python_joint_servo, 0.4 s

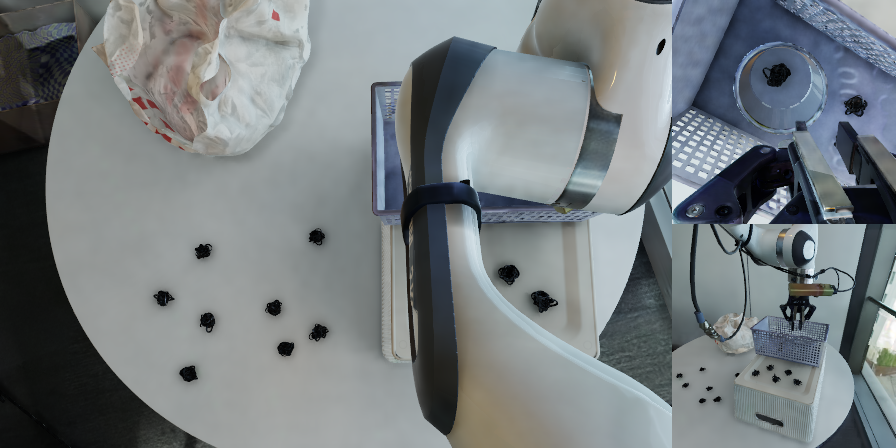R joints -22 25 8 -87 -3 113 -41, 665 -171 277, 1 1 -100, -47 88 1, 28. Camera 447 -10 933, 19 6 -98, -2 -100 -7
arm.servo_j([-0.376, 0.444, 0.147, -1.520, -0.055, 1.972, -0.722])
arm.gripper.move(0.028)

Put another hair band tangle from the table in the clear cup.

arm.servo_j([-0.239, 0.249, 0.181, -1.697, -0.048, 1.975, -0.323])
arm.gripper.move(0.040)
